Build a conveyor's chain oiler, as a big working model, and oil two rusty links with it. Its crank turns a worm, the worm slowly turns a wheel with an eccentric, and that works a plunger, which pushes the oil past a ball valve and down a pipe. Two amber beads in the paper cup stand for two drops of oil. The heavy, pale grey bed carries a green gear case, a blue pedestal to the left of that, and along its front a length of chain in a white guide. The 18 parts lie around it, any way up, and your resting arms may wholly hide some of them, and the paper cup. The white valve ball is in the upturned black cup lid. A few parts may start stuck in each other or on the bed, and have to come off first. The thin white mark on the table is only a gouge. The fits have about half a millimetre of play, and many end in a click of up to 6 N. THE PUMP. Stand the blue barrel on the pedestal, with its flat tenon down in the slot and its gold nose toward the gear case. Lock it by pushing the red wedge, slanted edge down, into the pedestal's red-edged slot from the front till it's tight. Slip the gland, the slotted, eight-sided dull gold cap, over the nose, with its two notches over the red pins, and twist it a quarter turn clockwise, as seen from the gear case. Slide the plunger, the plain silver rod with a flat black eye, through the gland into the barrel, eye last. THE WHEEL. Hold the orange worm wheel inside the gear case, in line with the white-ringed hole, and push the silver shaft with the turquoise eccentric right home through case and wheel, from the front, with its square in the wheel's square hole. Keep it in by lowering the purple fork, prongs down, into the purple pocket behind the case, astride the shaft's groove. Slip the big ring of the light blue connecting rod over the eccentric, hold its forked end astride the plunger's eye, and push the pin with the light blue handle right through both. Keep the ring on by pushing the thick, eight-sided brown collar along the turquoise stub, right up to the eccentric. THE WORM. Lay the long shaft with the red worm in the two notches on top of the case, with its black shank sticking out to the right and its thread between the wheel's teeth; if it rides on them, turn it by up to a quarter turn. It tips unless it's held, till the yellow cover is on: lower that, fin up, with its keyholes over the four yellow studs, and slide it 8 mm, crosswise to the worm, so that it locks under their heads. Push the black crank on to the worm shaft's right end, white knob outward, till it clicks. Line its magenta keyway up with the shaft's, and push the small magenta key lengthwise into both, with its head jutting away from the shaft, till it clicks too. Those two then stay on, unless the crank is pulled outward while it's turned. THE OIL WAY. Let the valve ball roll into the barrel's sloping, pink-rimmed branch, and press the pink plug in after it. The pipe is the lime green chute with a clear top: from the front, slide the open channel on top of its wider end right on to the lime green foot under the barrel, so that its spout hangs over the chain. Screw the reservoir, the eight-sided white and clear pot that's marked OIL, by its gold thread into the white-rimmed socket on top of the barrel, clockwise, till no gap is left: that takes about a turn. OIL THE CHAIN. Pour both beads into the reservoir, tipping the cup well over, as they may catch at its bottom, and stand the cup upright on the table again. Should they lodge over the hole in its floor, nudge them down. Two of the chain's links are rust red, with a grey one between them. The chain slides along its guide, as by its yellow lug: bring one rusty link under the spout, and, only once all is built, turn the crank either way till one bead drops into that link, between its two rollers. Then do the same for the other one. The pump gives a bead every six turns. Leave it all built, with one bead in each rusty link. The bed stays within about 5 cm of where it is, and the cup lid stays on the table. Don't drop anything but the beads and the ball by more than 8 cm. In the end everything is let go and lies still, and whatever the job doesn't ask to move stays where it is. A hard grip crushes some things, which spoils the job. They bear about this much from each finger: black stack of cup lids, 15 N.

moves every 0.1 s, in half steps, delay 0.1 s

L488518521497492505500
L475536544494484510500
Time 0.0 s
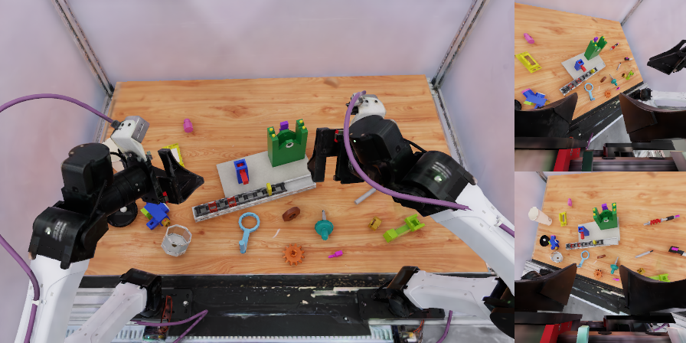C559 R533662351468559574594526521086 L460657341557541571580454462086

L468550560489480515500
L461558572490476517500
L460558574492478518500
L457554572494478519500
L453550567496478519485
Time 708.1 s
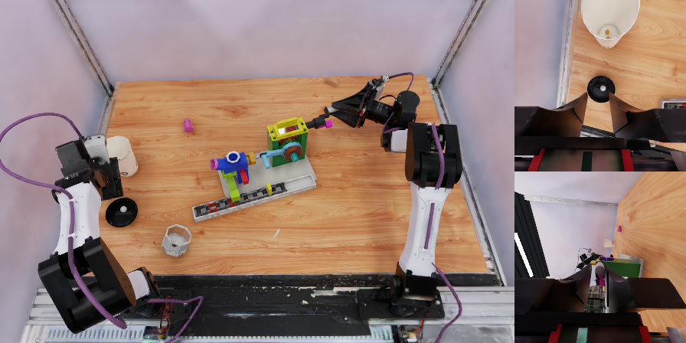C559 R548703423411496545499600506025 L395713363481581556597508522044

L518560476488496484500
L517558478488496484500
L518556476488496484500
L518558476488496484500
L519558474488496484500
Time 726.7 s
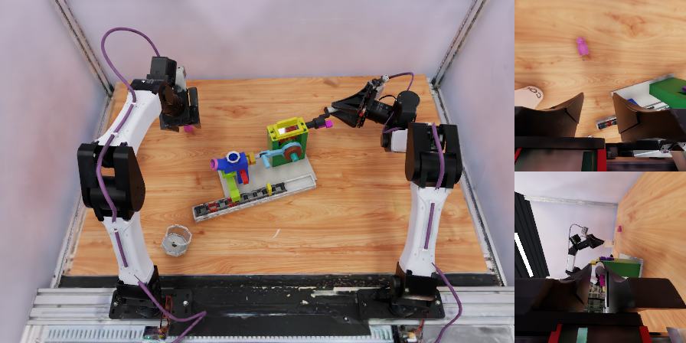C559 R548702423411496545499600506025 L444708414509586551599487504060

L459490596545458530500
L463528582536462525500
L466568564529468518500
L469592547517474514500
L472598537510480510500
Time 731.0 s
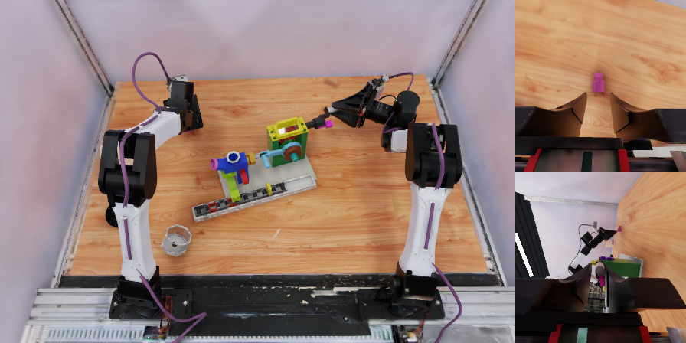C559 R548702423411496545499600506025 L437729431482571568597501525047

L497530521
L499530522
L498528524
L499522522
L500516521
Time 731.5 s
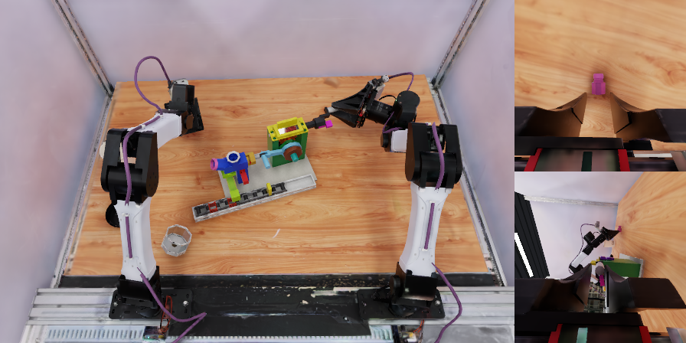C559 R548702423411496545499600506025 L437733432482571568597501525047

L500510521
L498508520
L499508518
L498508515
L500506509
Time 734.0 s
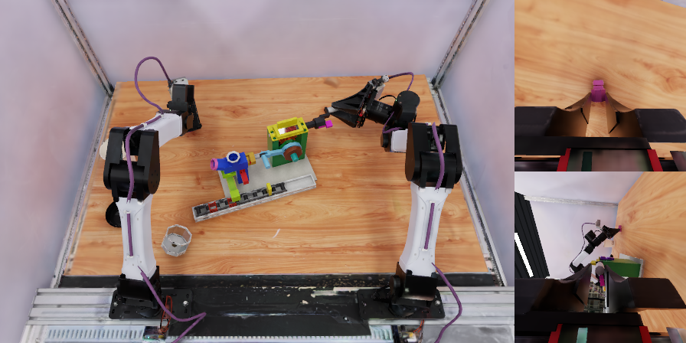C559 R548702423411496545499600506025 L437734436483569570597499525027

L496512491
L497510489
L497512489
L498512487
L498510487495500502490
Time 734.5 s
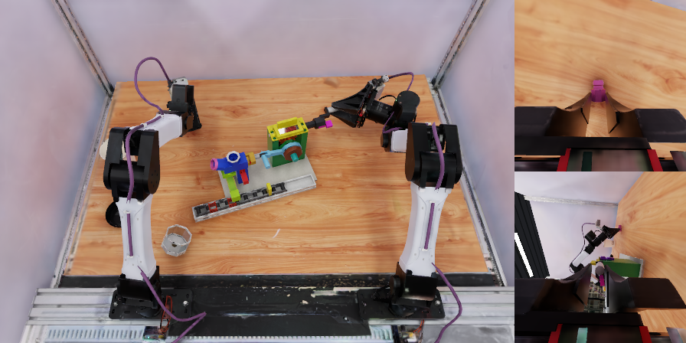C559 R548702423411496545499600506025 L437734436483568571597498525027

L498510487495500502490
L498510487493500501490
L498512487493500501490
L498512487493500501490
L498510487493500501490
L498486487493500501490
L498460487493500501490
L510446471490514510490
L522430457488528516490
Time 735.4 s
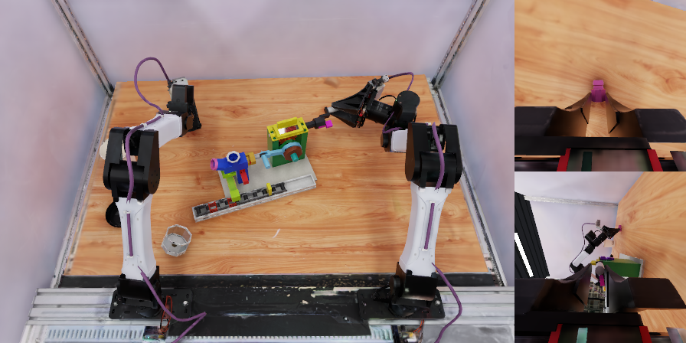C559 R548702423411496545499600506025 L436734435483569570597499525028

L530418450491540525490
L534404452497548526490
L542392462503552527490
L546384471509556526490
L544386474510556526490
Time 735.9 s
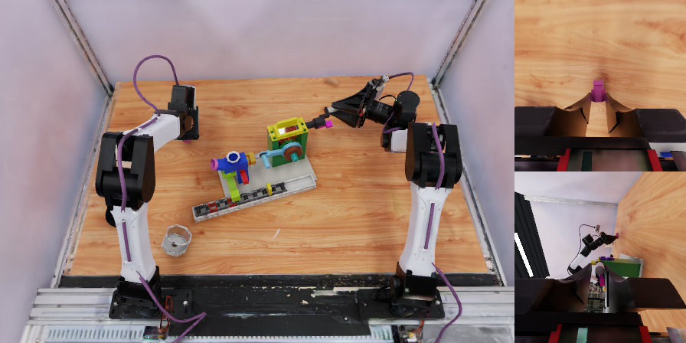C559 R548702423411496545499600506025 L438731422486578562599514504028

L542392471510556526490
L538398469510556526490
L538402466511556525490
L538402466511556525490
L535404467514556524490
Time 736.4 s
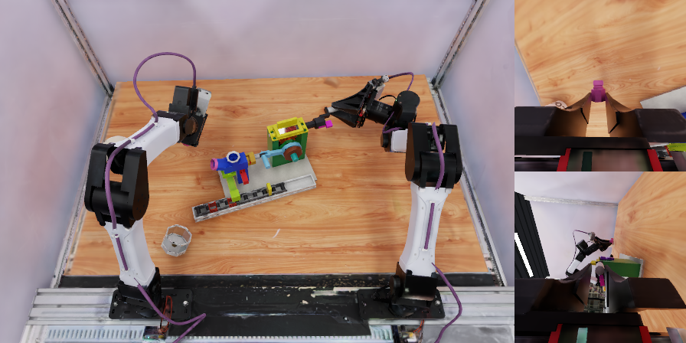C559 R548702423411496545499600506025 L442721412493579561592529474028

L537408468514558524490
L536412465514558524490
L536416465514558524490
L536418465514558524490
L535422462515558522490
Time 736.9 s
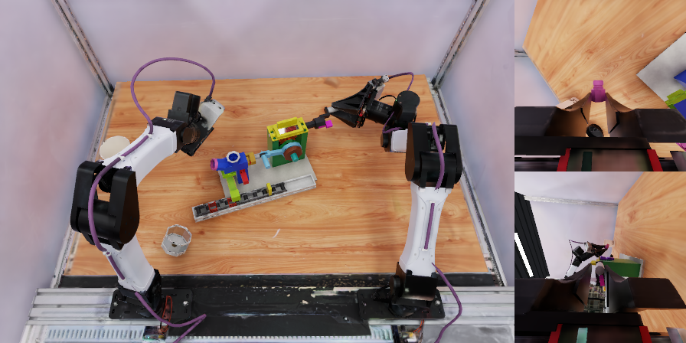C559 R548702423411496545499600506025 L445714401500580560574540446028

L534424464515558522490
L533430461515558522490
L534432464515558522490
L535436462516558521490
L535440462516558521490
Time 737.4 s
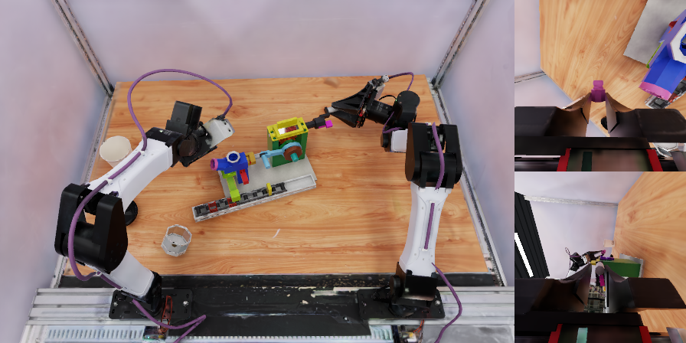C559 R548702423411496545499600506025 L447709390506581558547548426028

L533442461516560521490
L535444462517560519490
L535450462517560519490
L538454466518556517490
L534458480516544512490
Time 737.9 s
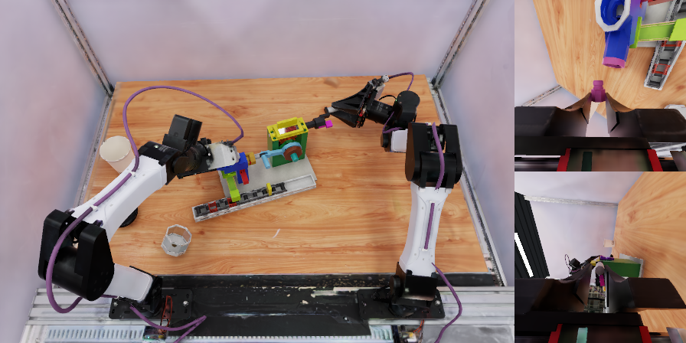C559 R548702423411496545499600506025 L450706380513582555515553417028

L535460487516540509490
L535464495515534506490
L536468493516532504490
L538466494517530503490
L534464496516524500490
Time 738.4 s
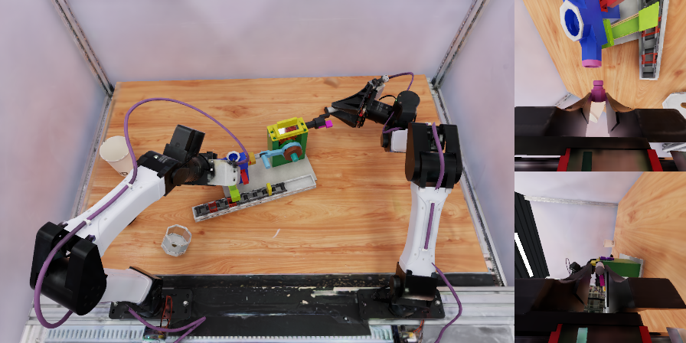C559 R548702423411496545499600506025 L452706375516584552493554416027

L536462506515518497490
L536466513516512495490
L536470518515508494490
L531470518516506493490
L525468521516504493490
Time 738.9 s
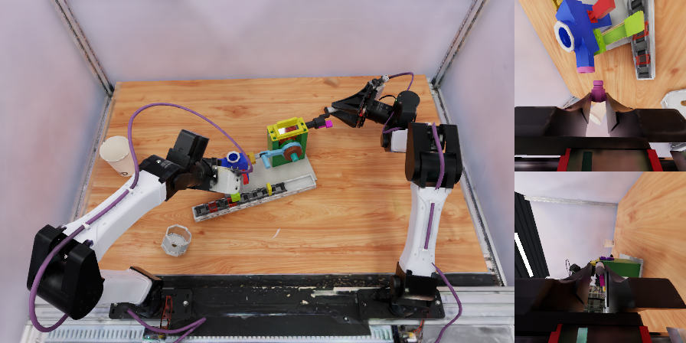C559 R548702423411496545499600506025 L455706373518584551486554417027

L522468522516504493490
L524466523516504493490
L524464523516504493490
L523464524516502493490
L521466523516502493490
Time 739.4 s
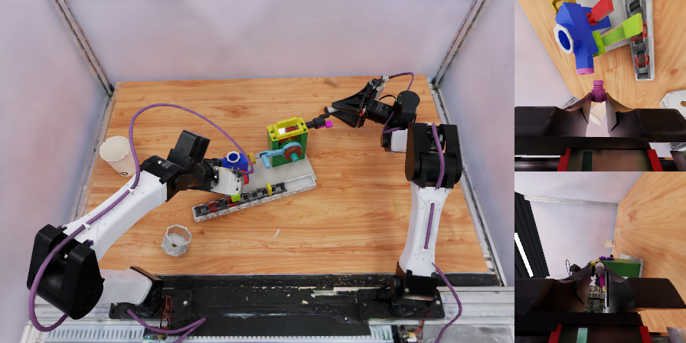C559 R548702423411496545499600506025 L456706373519584552485554417027

L516468521513502493490
L512472516510500494490
L507476511507500495490
L505480507506500497490
L502486505
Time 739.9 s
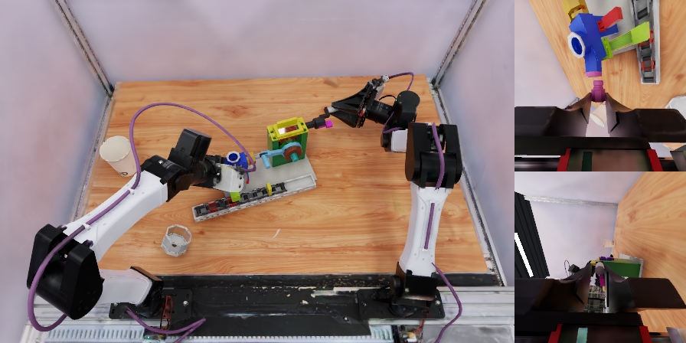C559 R548702423411496545499600506025 L458704375522581555486558420027

L502492501
L500494500
L498496499
hold
hold
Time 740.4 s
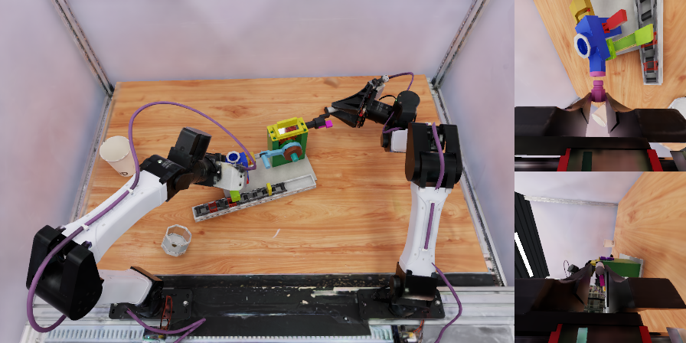C559 R548702423411496545499600506025 L459702376523579557486560421027

hold
L498504499
L498504499
L498504499
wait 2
L503506499
L506508501500498504490
L509510500
L512512502502496505490
L511514504
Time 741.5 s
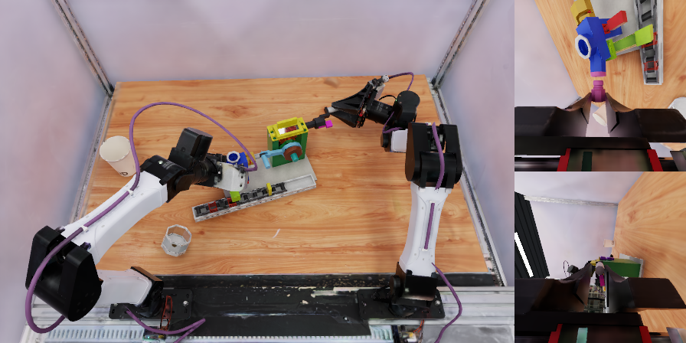C559 R548702423411496545499600506025 L459702375522579557485561422027

L512514507
L512516507
L513516505498496499490
L511514504
L510510503
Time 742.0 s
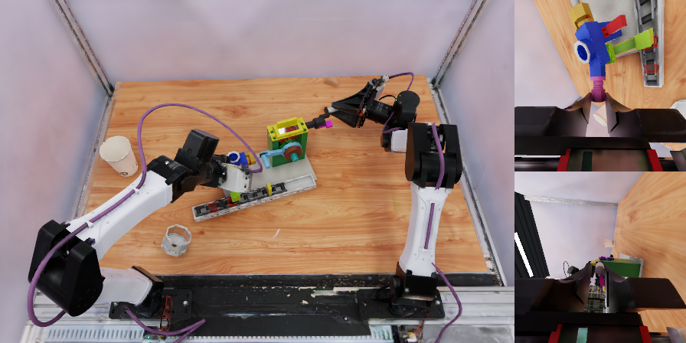C559 R548702423411496545499600506025 L461703376520579558484561422027

L508508502
L508508502
L508508502
L508508502
L508508502
L506506501
hold
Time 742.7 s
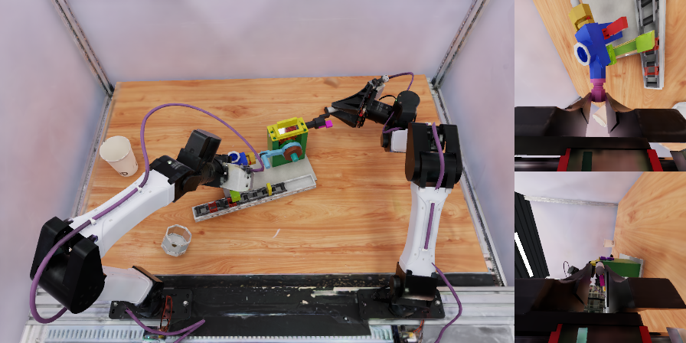C559 R548702423411496545499600506025 L461704376519579558485561422027

hold
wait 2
L508504498499502497490
L517506498498504496490
L526508499497504494490
L533510498497506494490
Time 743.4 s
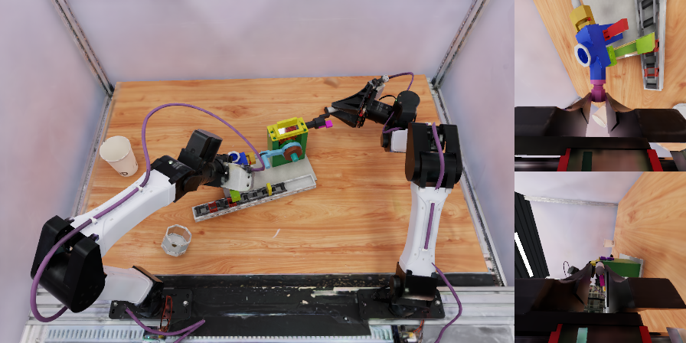C559 R548702423411496545499600506025 L462705376519579558486561422027

L539512499496508491490
L539510497496508491490
L542508494495510488490
L545508493495512488490
L558510491493518484490
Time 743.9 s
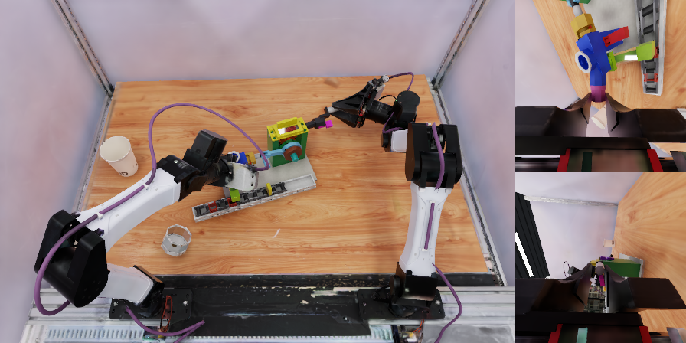C559 R548702423411496545499600506025 L464706377519579558488561422027

L572514490493522480490
L572512490493524480490
L570512489493524480490
L558510491494518483490
L547510494496516486490
L540508495497512489490
L532508495496510491490
L527508497497508494490
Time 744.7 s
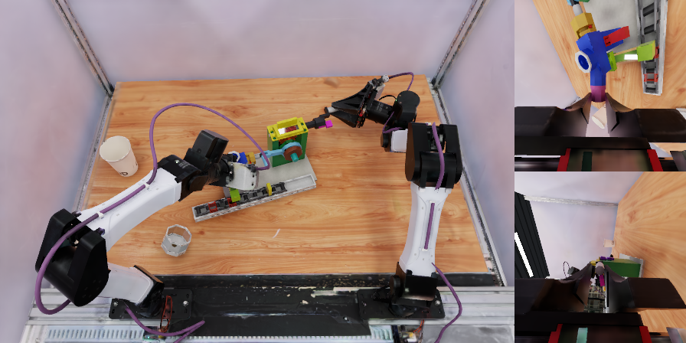C559 R548702423411496545499600506025 L464706377518579558488561422027

L522506498498506495490
L516506500498506496490
L509504500498504499490
L506504501
L507504499
L509504500
L509504500
L509504500
L509504500
L507504499
L507504499
L507504499
L507504499
L507504499
L507504499
L507504499
L507504499
L508504498
L508502498500504500490
L508502498500504500516
L508502498500504500516
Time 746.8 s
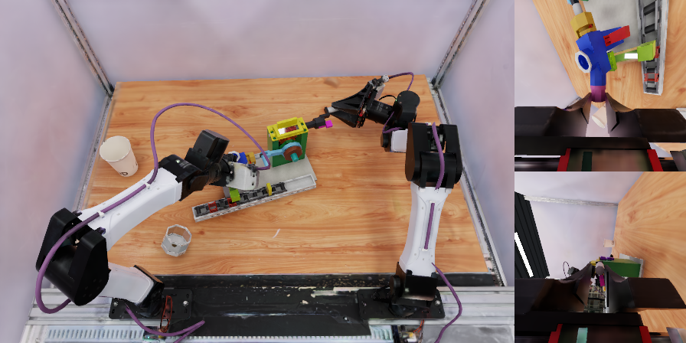C559 R548702423411496545499600506025 L464706377518579559488561422027

L508502498500502500515
L497496498
L483490502504494505500
L480490503504494505500
L481490501504494505500
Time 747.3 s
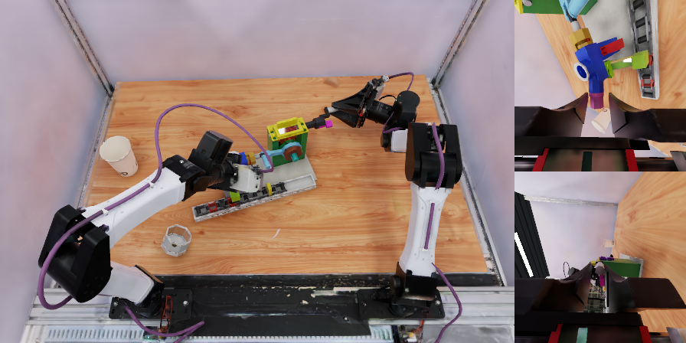C559 R548702423411496545499600506025 L468707377522580556486560421042

L475480495502494504500
L468472487502494504500
L464458475
L460452466
L459448442488498509460
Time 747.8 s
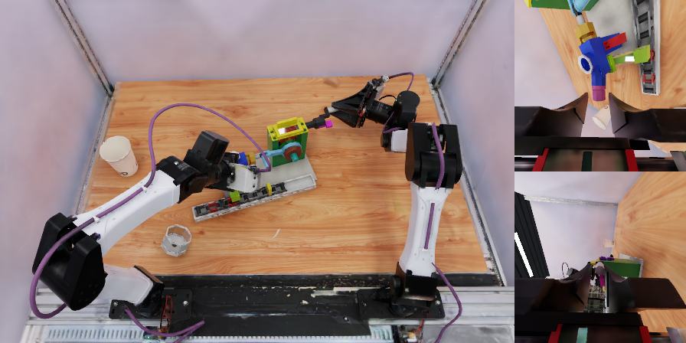C559 R548702423411496545499600506025 L465703375522578559487562423042

L459446422476498514460
L462476417463498521470
L461514414451496525500
L460554416442492529540
L462572421437490531540
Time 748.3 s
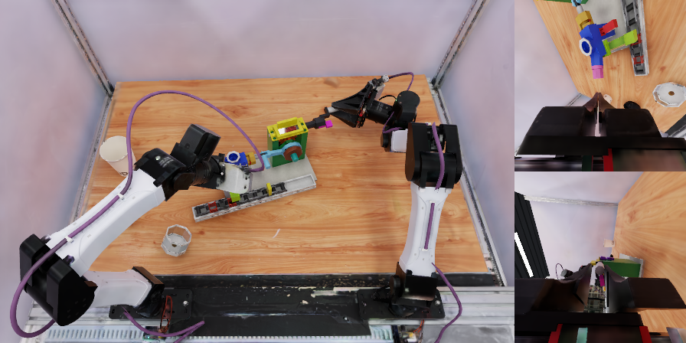C559 R548702423411496545499600506025 L460693366517584551483554417003

L465574427437490531540
L467566428440490528540
L469560429441488527540
L470556430442486525532
L470554430441486524509
